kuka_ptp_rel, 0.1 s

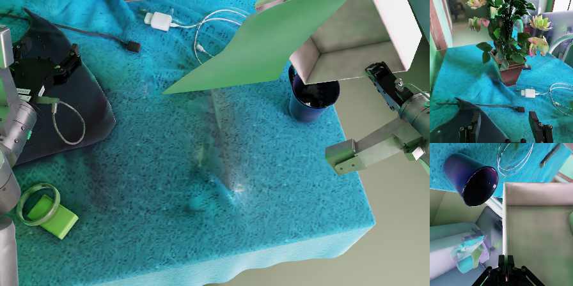R joints 67 79 -72 -115 -36 8 41, 541 -307 243, 83 8 -55, 40 60 69, 3. L joints -11 10 1 -116 -10 52 -4, 576 228 251, 95 -14 -26, -15 -99 1, 70. Camera 149 3 852, 39 -6 -92, -2 -100 5

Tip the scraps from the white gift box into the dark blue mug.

R: PTP_REL {A1 1.45, A2 -1.63, A3 1.13, A4 0.38, A5 4.13, A6 -0.24, A7 4.08}
R: GRIP(0.0)
